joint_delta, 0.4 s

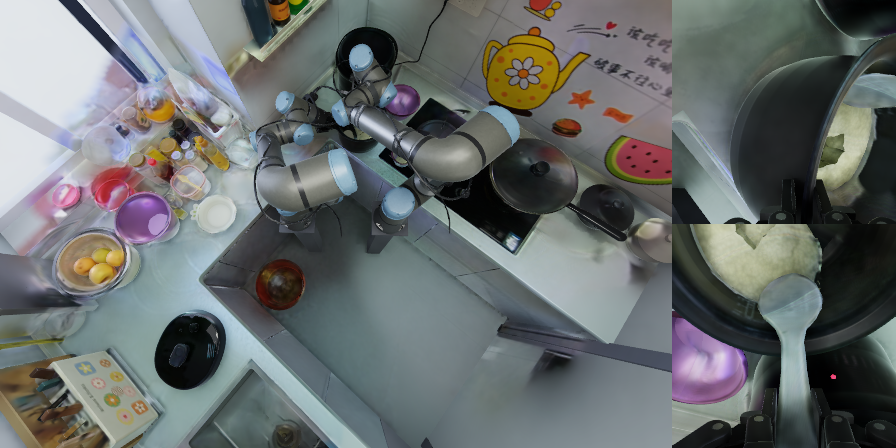R joints -50 -82 -119 -53 68 -128, 507 -86 234, 41 -12 -90, 26 97 -1, 26. L joints -68 -73 -143 -56 51 1, 382 37 141, 24 -60 -77, 29 -71 64, 14. Camera -352 -19 1207, 26 4 -97, 4 -100 -3

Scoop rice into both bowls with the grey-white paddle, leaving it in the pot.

R505494482519497505474 L500500500500500500486
